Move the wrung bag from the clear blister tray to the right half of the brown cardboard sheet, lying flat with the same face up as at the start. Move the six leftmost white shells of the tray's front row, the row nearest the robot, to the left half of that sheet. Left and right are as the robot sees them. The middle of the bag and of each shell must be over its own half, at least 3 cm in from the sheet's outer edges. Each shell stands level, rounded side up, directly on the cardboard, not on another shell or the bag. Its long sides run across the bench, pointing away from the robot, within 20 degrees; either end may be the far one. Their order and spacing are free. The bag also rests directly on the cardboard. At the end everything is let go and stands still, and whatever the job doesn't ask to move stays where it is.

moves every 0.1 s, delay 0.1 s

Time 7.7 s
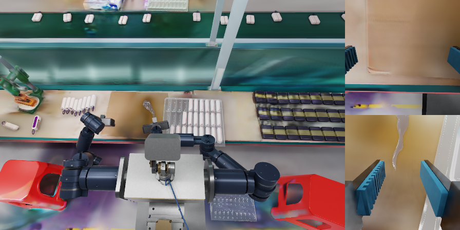C562 R465794393488584554598501520033e542736338 L382789388499595531600502498092e361770329

R558487482470515497500
R554490483472514497500
R547493485475512497500e512495511
R528502491485507498500e507503504
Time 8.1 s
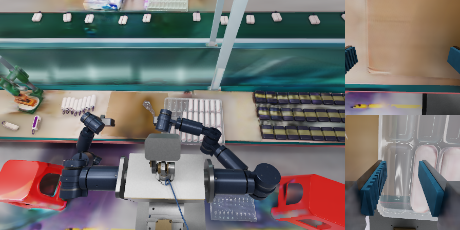C562 R488789385499599517600501499031e549731345 L382789388499595531600502498092e361770329

R512511496494503500500
R504513499
R501513500
R500508500
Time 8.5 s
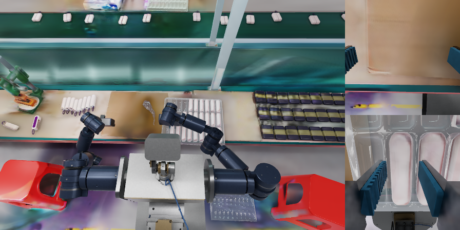C562 R493793383500600507600501494031e551733346 L382789388499595531600502498092e361770329

R500504500
hold
hold
hold
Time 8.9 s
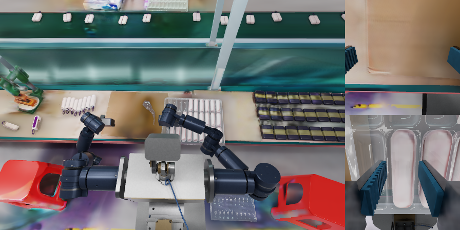C562 R493794383500600507600501494031e551734345 L382789388499595531600502498092e361770329

hold
R501506499
R501513497499500499500
R500513497
R500512499
R500508500
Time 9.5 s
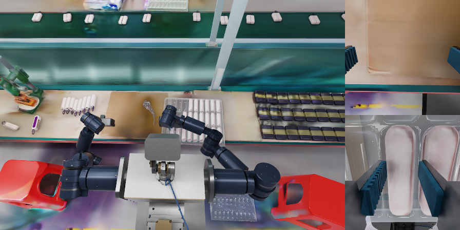C562 R494799383501600506600500494031e551736344 L382789388499595531600502498092e361770329

R500505499
R500503499
R500502500
R500502500499500500477
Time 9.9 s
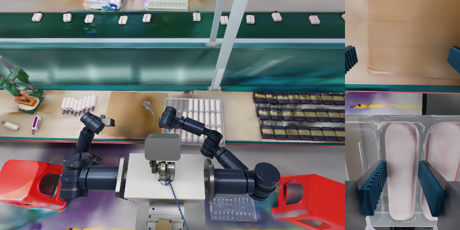C562 R493801382501600506600500494031e551737344 L382789388499595531600502498092e361770329

R500501500499500501477
R499500500500500501483
R499501500500500500483
R499501500500500500483
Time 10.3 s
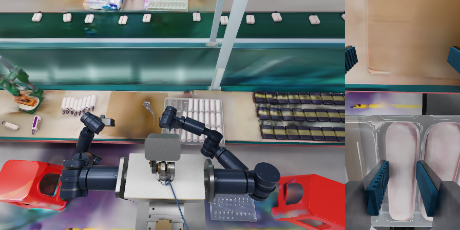C562 R494801383500600506600500495026e551737344 L382789388499595531600502498092e361770329

hold
hold
R500496500 L505499499500502500460
R499492500 L510499498500504500460
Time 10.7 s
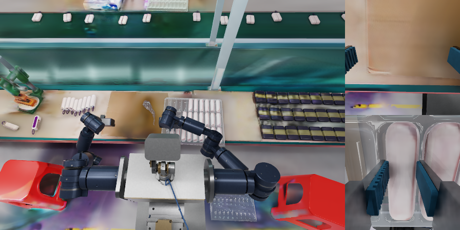C562 R494801383501600506600500495026e551737344 L383789388499595531600502497082e361770329

R500481500 L529497496501511499473
R500471500 L548495494502517498490e500495510
R500471500 L558495493502521498500e501492514
R500474500 L561495492502523499500
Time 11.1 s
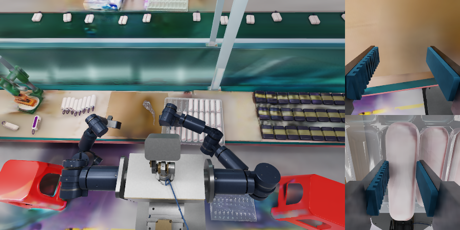C562 R494793383501600505600499494026e551733345 L398788386507594532598500478047e364769333

R500484499499506500490 L564494492502523498500
R500494498499511501490 L564493492502524498500e515489521
R500498496498521502490 L564493491502523498500e514486522
R501500495496532503490 L563493492502523498500
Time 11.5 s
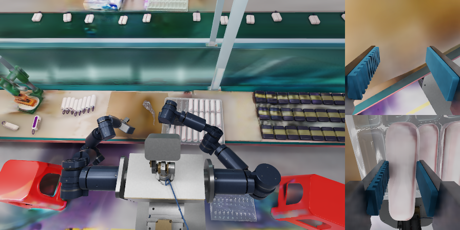C562 R494787382500600504598501480026e550730346 L426785382521593530583498445047e371766340

R501501495495535504490 L564493492502524498500
R501501494495536504490 L564493491502523498500
R501501494495536503490 L564493491502523498500
R501501494495536503490 L565493492502523498500
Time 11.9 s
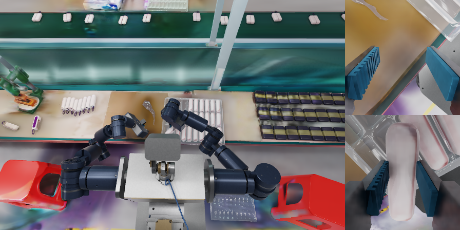C562 R494787380495600499572503431026e551734346 L454783377533592522558498419047e383762347

R501500494496533503490 L558494492502520498500e544496503
R501501495497528503490 L551494492502518498500e543499498
R501501497498517502490 L533496494500511499500
R500501499499507501490 L514498498500504499500
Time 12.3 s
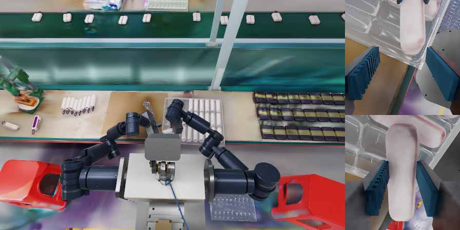C562 R494787377489599497531501405026e553739345 L479780373542590513531499405047e399759349

Re504497503 L505499500
Re503496504 Le507503496
Le506503496
hold
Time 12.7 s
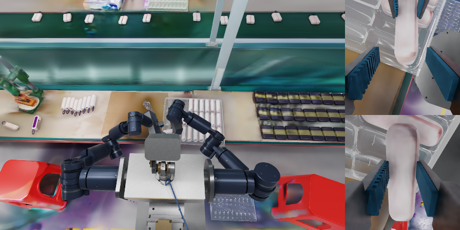C562 R494788377488599496529500404026e554740345 L480780373542590513529499404047e401759349

hold
hold
L503507500
L506513500
L509518500
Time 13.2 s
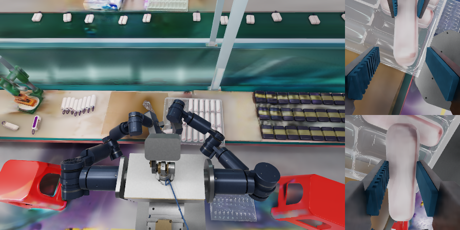C562 R494788377489599496529500404026e554740345 L481782373542590512530499405047e402760347

L511523501500500501500e513514483
L508516500e516513483
L505507498
Re504496504 L502503500500500500465
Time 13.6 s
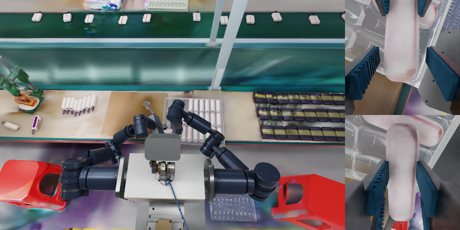C562 R494788377489599496529500404026e555740345 L484790373541590512530500405047e405765342

Re504495504 L500501500500501500465
L500500500500500500484e511506490
L500500500500500500485e513506489
R500499500500500500514 L501500499499500500485
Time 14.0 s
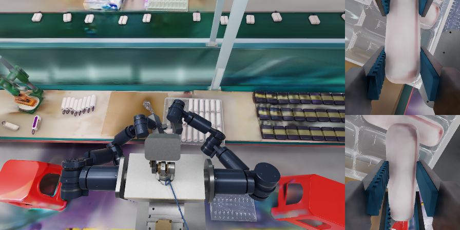C562 R494788377488599496529500404026e555739346 L484790373541590513529500404028e407766340

R500499500500500500506
R503492500
R505484500 L499500501e508505491
R505487501500497499500 L486501508501495499490e501508490
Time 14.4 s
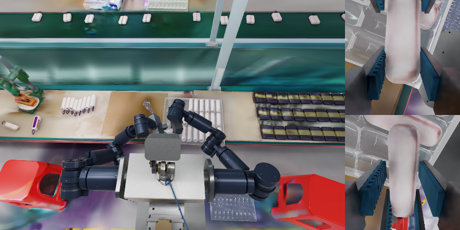C562 R495785377488599497529500404032e556738346 L485790373541590512529500404028e408766340

R504493501500494499500 L475502515501490499490
R505500502502482499500 L459503525501486499490
R506505504503471498500 L447503532502482499490
R508507505503468497500 L442504534502480499490
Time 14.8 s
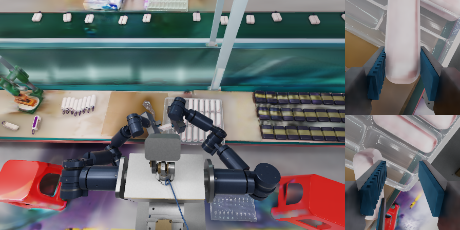C562 R497783377490599496549502413032e557735348 L472790382541589521544501410028e402770337

R509507505503465498500 L442504534502480499490
R509507505502463498500 L442504534503480499490
R509508506503463497500 L441504534503480498490
R508508505503466497500 L441505534502480498490
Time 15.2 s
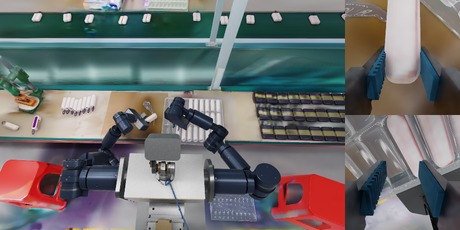C562 R501787380497600497592502460032e559734349 L444791400533586538572502431028e389773334

R508508505503468498500 L441505534502479499490
R505511503502479499500e502509497 L441505533502479499490
R503514501501489499500e499512494 L441505532502480499490
R501515500500495499500 L440505533501480499490
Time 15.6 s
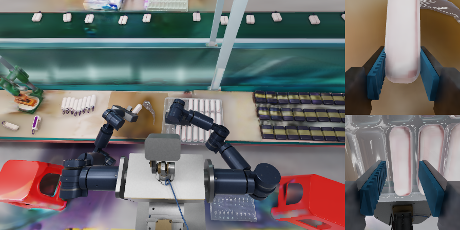C562 R504791382500600500600500491032e560735350 L423792414524584549589502454028e382774332

R501515500 L441505533501480499490
R501511500 L442509532502480499490
R500506500 L443513531502481499490
R500502500 L456520522501485499490
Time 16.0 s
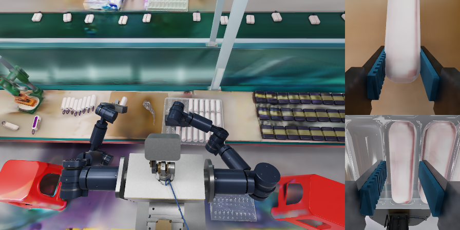C562 R503795382500600500600500494032e559738348 L398795429510582556598500483028e377773332

L469526514501490499490
L484525505500495500490
Re498504497 L495520499
Re498505497 L498514498
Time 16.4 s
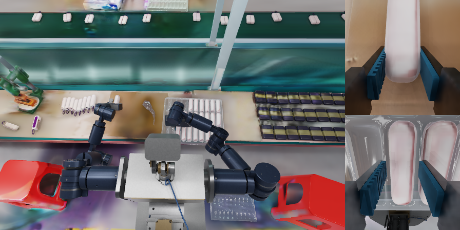C562 R504796382500600500600500494032e559738348 L387803436503581559600499496028e375773330

L498509497
L498505497
L498504497
L498504497
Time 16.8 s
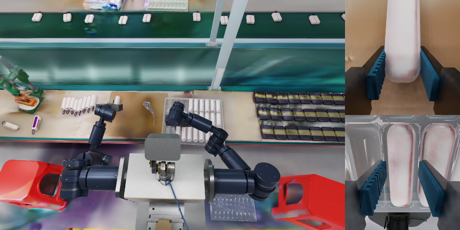C562 R504796382500600500600500494032e559739347 L387804436503580559600499496028e375774329

L499504497
L499504497
L499503498
L500502499
L499501499
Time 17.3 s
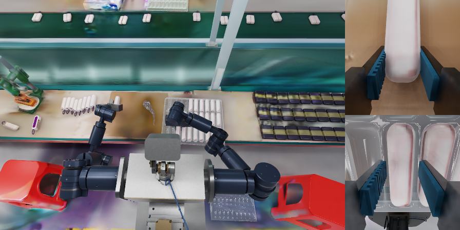C562 R504796382500600500600500494032e559739347 L386805436503581559600499496028e375774329

hold
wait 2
R499505500 L500500500500500500519
R499509499 L500500500500500500519
R499509499 L500498500499500500507
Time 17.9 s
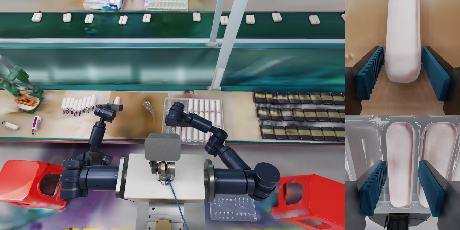C562 R504797382500600500600500494032e559739347 L386805436503581559600499496042e375774329

R499509500 L500495500
R500506500 L500486500498500500500
R500504500 L500479500496500500500
R500503500 L500475501495500500500
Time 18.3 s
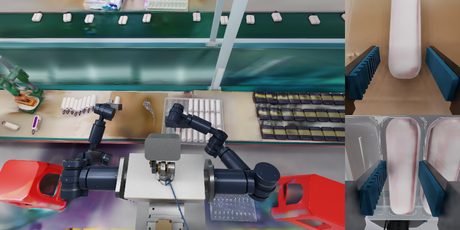C562 R503800381500600500600500494032e559741346 L386802435502583556600500497046e376772332

R500503500 L500475501495500500500
R500502500500500501476 L501483501
R500500500500500501476 L501492501
R499500500500500500483 L500498500
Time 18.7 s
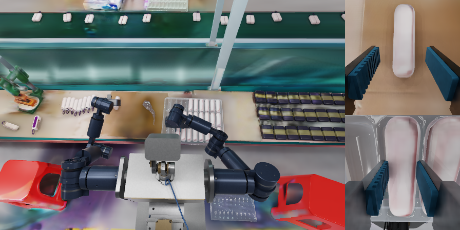C562 R503801381500600500600500494026e559741346 L386793435502586552600500497046e376766340

R499501500500500500483
R500501500500500500483
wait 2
R499496500 L505499497499502500500
R499491500 L509498494499503500500
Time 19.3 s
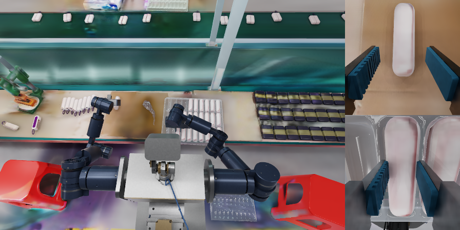C562 R503801381500600500600500494026e559741346 L386793435502586551600500496046e376767340

R500480501 L526496484500509501500
R500471501 L542494474499516501500
R500472500 L550494468498519501500
R499474500 L554493466499520501500
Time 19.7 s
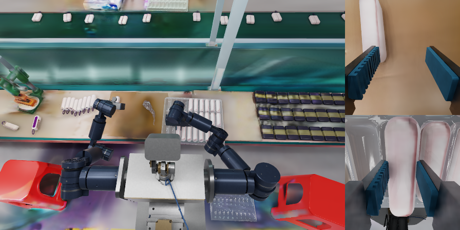C562 R504793382501600500600499494026e558737348 L399791427510587549598501479046e378768338

R498484500500506501490 L556494464499520500500
R497494499499512501490 L556493464499521500500
R494498497497522502490 L556493465498521501500
R491500495496531503490 L556493465498520501500
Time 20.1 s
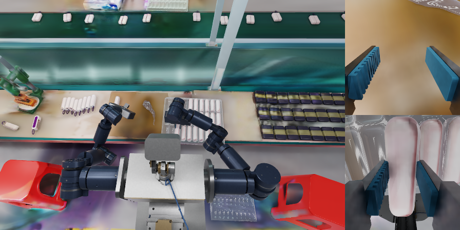C562 R502787381498600499598501479026e557735349 L424788411524588542586501449046e384770337

R491501495496535503490 L556492465499521501500
R490501495496536504490 L556492464499521501500
R490501495495536504490 L555492464499520501500
R490501495495536503490 L555492465499521501500e520492509
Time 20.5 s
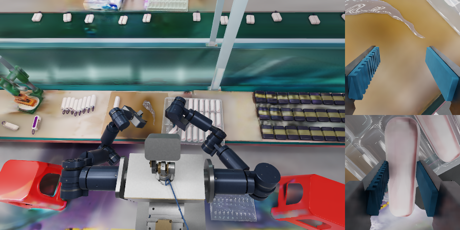C562 R498787379490599495566502425026e556738346 L451785392535589529563501422046e395769339

R490500495496532503490 L555492465499521501500e520489510
R491500495497528503490 L555492465499520501500
R495501497498517502490 L547493470499517500500
R498501499499507501490 L538494476499514500500
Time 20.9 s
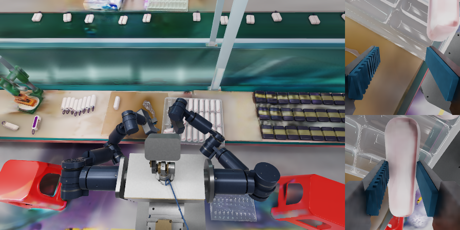C562 R495787377485599495533501405026e555741344 L471782379540590517540500408046e404765342

L522496486499508500500
Re506496505 L508498495500503500500
Re506496505 L502499499
hold
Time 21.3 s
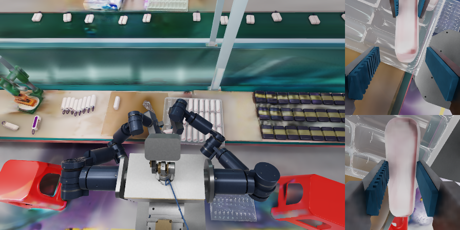C562 R494788376484599495528499404026e556742344 L480780373542590512530499405046e409763342

hold
hold
hold
hold
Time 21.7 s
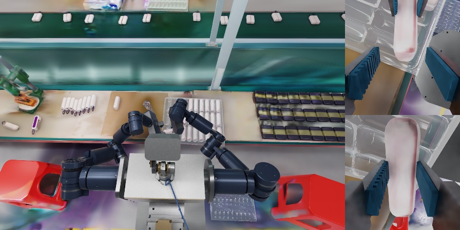C562 R494788377484599495528500404026e556742345 L480780373542590512530499405046e410763342

L504507500
L508513501
L512519502
L514522502
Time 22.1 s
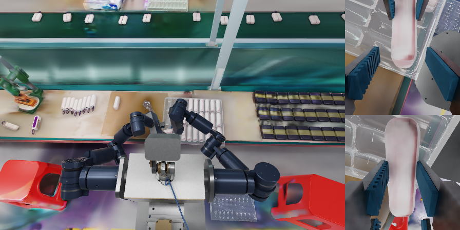C562 R494788377484599495528500404026e556742345 L483784373542590512529499404046e410764341

L509515501
Re505496504 L504508501
Re505496505 L502503500500500500466e506503494
L501501500500500500466e507503494
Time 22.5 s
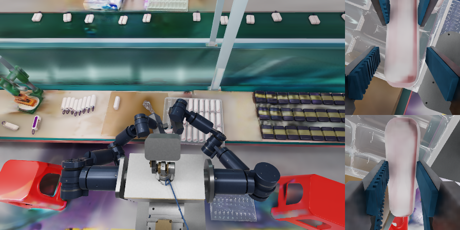C562 R494788377484599495528500404026e557741345 L486789374542590512529499404037e410766340

L500500500500500500484
L500500500500500500485
R501500500500500500514 L500500500500500500485
R500499500500500500506
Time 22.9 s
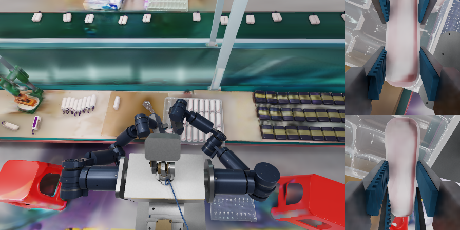C562 R494788377484599495528500404034e557740346 L486790374542590512529499404028e411767338

R503491501
R506484501 L499501501
R506488501500497500500 L487501509501495500490
R506494501501494499500 L475501517501490499490e491508493
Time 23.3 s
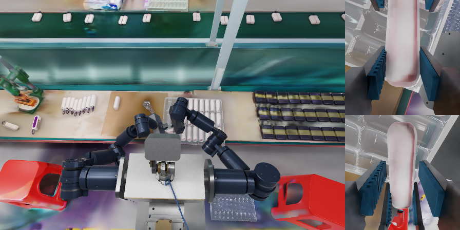C562 R495784377484599495529500404032e558739347 L485790375542590513530500405028e410767338

R511500502502482498500 L460503527502484498490e484512491
R515504503503471498500 L450504534502479498490
R517506505504468497500 L446504537502478499490
R519508505505465496500 L444504538503478499490
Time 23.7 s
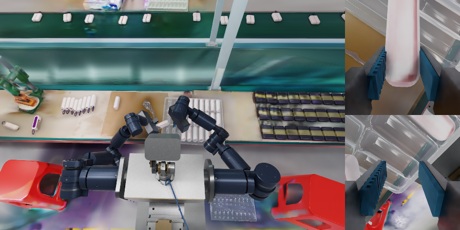C562 R501784378489599494565503424032e561737349 L464791389538588528557502418028e401772335

R520508504505464496500 L444504537503478498490
R520508504504464496500 L445503537503478498490
R519508505504466497500 L444503538503478498490
R518508505504468497500 L444503537502478498490
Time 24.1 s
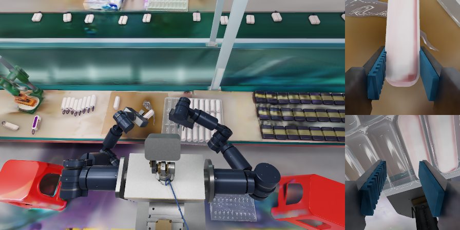C562 R509787380496600497593502465032e565737350 L443792405530586542579502439028e393774333

R512512503503478498500e504512496 L445503537502478498490
R507514501501489499500e500516492 L445503537503478498490
R503515500500495499500 L444505537503478498490
R501515500 L444507537503478499490
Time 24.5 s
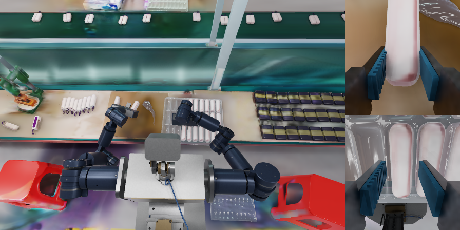C562 R514792381500600500600500493032e568741350 L419794421516583553595501469028e387774332

R500511500 L454514531502481499490
R500506499 L463521525502485499490
R500503499e497506496 L479522514501492499490e491503495
R501501500e496506495 L493519505e493504493
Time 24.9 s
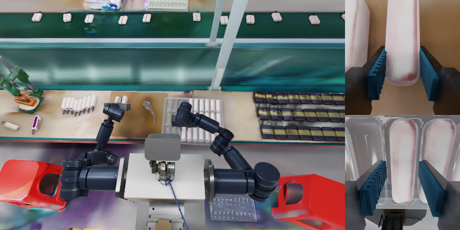C562 R513796381500600500600500494032e568743348 L401801434503582558600500495028e384773332

L498513501
L499507500
L499503500
hold
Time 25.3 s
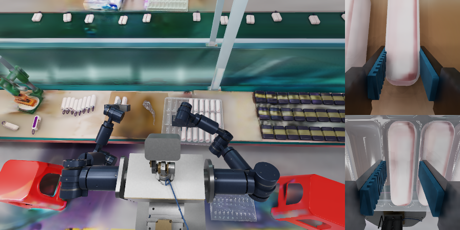C562 R514796381500600500600500494032e567745347 L400805435503581558600499496028e383774331

hold
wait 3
R499504501 L500500500500499500519
R499508501500501500500 L500500500500499500519
R500509500 L500497500500500500507
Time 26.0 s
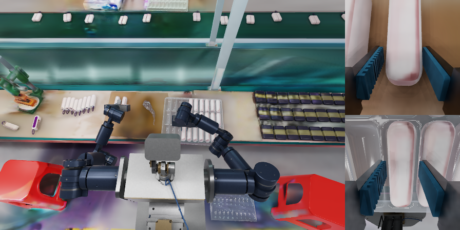C562 R514797381500600500600500494032e567745347 L400805435503581558600499496042e383774331

R500509500 L500495500
R500506500 L500487500498500500500
R500504500 L500479500496500500500
R500503501 L500475501495500500500
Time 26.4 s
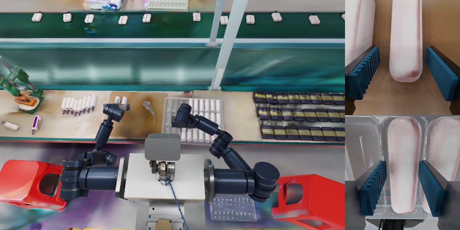C562 R513800381500600500600500494032e567746346 L399802434502583556600500497046e383773333

R500503500 L500475501495500501500
R500502500500500500476e497505496 L501483501
R500501500500500500476e497504496 L500491500
R500501500500500500482 L500496500
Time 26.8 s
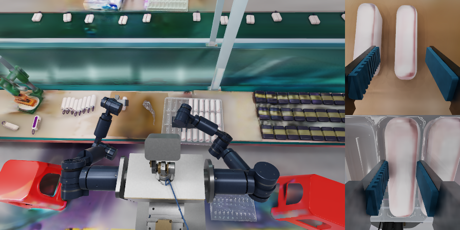C562 R514801381500600500600500493026e567747346 L399794434501586551600500497046e384767341

R500500500500500500482
R499500500500500500482
hold
hold
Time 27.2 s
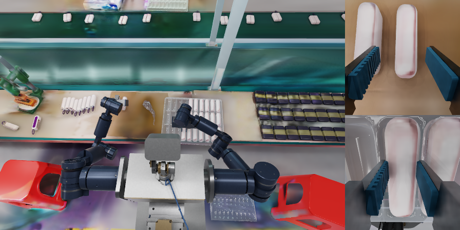C562 R514801381500600500600500493026e566747346 L399793435502586551600500497046e384767341

R500496500 L504500497499501500500
R500492500 L509499494499503500500
R499481500 L525496482499511500500
R500472500 L540493471499517500500
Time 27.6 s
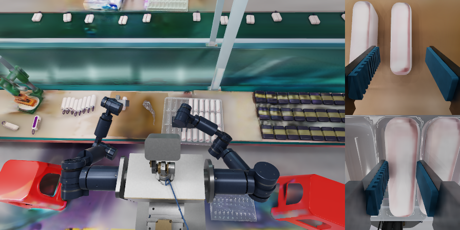C562 R514798381501600500600499493026e566746346 L405792431506586550599500488046e385768340

R500471500 L548493465499520501500
R499474500 L552493462499523501500
R496485500500506501490 L553492461498523501500
R494494499499511501490 L553492461498522501500
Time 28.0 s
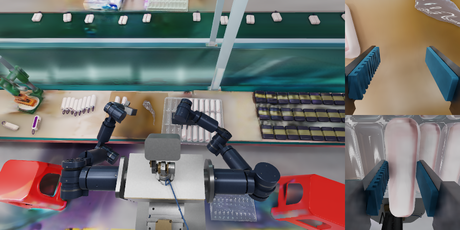C562 R513788381500600500600500491026e564741348 L424789417518587545592501460046e388770338

R488498496497522502490 L553492461499523501500
R482500495496532503490 L553492461499523501500
R479500495496534504490 L553492461498522501500
R478500495496536504490 L553491460498523500500
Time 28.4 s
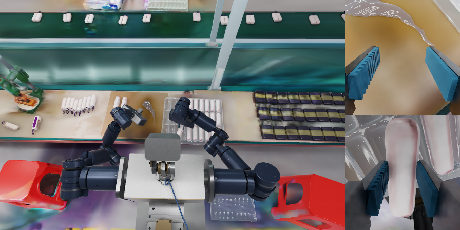C562 R508786380496600497589502454026e560741347 L447786399531589534572501431046e396769338

R478501494495536504490 L553491461499523500500e518491508
R478501494495536504490 L553491461499522501500e519489509
R481501495496532503490 L548491465499521501500
R483501496497528503490e498501498 L543492469499519501500
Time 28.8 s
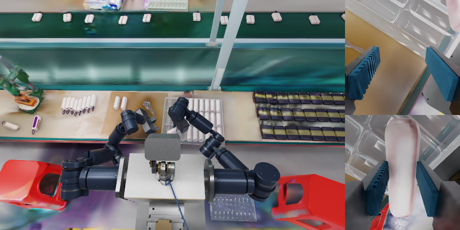C562 R497787378486599495544502410026e555742344 L472781379541590518541500409046e405766341

R490500498498516502490e503499502 L527495480499511501500
R496500499499505500490 L512497491499505500500
L504499497
hold
